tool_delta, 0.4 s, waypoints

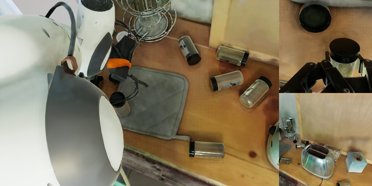R -274 777 417, -33 94 -7, -17 -13 -98, 43. Camera 810, -14 89 43, 99 15 0

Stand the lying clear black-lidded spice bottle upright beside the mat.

R561534352501534509460
